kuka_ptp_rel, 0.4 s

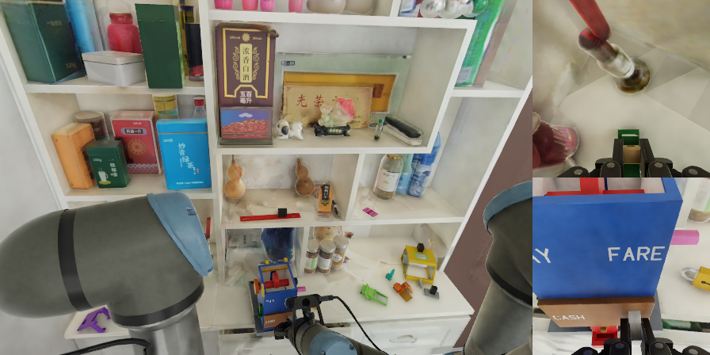R joints -15 -97 -151 -2 50 62, 387 -30 67, 70 8 -71, 10 -99 -1, 11. L joints -72 -111 -118 -16 75 75, 644 307 83, 48 -14 -87, -78 -52 -35, 16. Camera -95 108 817, 86 -9 -50, -8 -100 3

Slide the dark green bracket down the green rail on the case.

R: PTP_REL {A1 -0.03, A2 0.02, A3 -0.02, A4 0.00, A5 -0.01, A6 -0.06}
R: GRIP(3.0)
L: GRIP(0.0)
